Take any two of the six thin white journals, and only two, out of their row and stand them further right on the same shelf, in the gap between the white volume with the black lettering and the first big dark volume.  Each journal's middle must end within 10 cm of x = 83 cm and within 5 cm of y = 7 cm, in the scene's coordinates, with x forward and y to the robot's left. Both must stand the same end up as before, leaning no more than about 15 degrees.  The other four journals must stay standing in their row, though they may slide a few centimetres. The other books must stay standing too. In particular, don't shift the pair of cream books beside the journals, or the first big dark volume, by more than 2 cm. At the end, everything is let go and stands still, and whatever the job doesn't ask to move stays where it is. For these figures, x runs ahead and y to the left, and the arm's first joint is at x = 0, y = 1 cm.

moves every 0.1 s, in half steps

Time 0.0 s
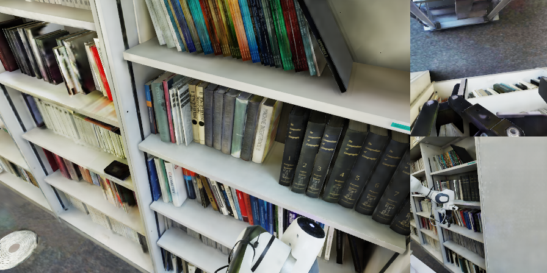C538 R542726334479597489417488555088e497616247

R484484509495500490500
R466466518491498482500
R436432537486498461500
R414402553482496447500
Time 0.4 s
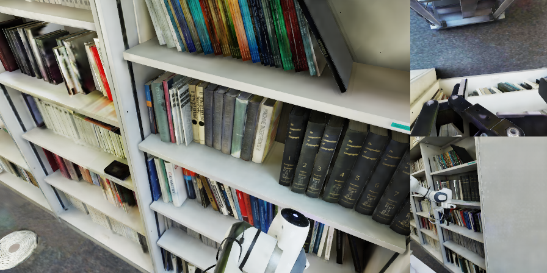C538 R539725336484598486416495555088e496616247

R400382563484496435500
R399374571488498430500
R407376578497498429500
R416382585503498429500
